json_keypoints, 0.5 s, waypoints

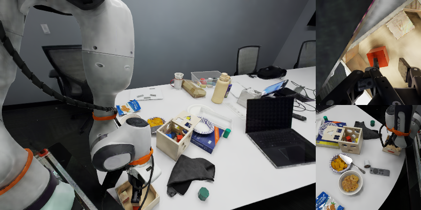R 196 -184 43, -24 -13 -96, 80 54 -27, 37. Camera 78 -348 644, 67 45 -59, 58 -82 2
{"arm": {"points": [224.7, -168.8, 158.4, 173.3, -199.4, 50.6, 218.4, -168.6, 35.2]}}

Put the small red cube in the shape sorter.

{"arm": {"points": [214.3, -173.7, 170.0, 169.2, -212.2, 61.0, 202.5, -159.7, 47.2]}}
